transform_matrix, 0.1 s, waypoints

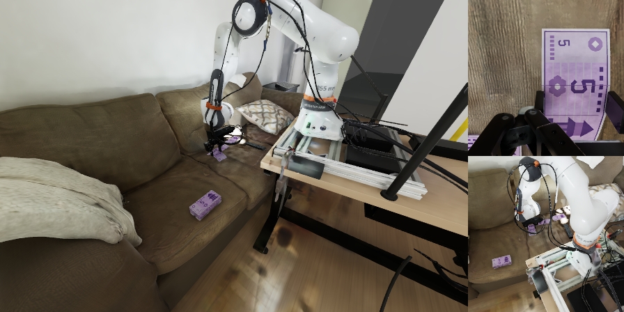R 483 140 226, -7 -3 -100, 24 97 -4, 62. Camera -76 812 779, 44 -70 -56, -85 -53 0
matrix: -0.969 0.237 -0.070 0.483 0.240 0.970 -0.029 0.140 0.061 -0.045 -0.997 0.226; gripper: 0.062

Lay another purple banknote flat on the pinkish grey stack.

matrix: -0.927 -0.373 -0.044 0.426 -0.372 0.928 -0.028 0.233 0.052 -0.010 -0.999 0.245; gripper: 0.022
